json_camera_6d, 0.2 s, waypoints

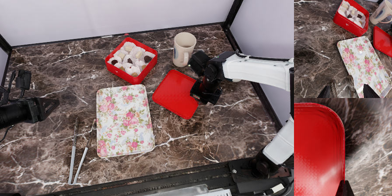R 218 17 774, 0 48 88, 84 48 -26, 2. L -308 16 603, 51 -26 82, 85 0 -53, 47. Camera 716, 0 -48 -88
{"right": {"position": [0.218, 0.017, 0.774], "rotation": [0.540, -0.738, 0.404, 0.842, 0.476, -0.255], "gripper": 0.002}, "left": {"position": [-0.308, 0.016, 0.603], "rotation": [-0.132, -0.967, -0.219, 0.850, 0.004, -0.528], "gripper": 0.047}}

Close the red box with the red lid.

{"right": {"position": [0.190, -0.008, 0.712], "rotation": [0.510, -0.814, 0.278, 0.856, 0.511, -0.077], "gripper": 0.000}, "left": {"position": [-0.255, 0.020, 0.563], "rotation": [-0.007, -0.886, -0.463, 0.670, 0.340, -0.660], "gripper": 0.046}}
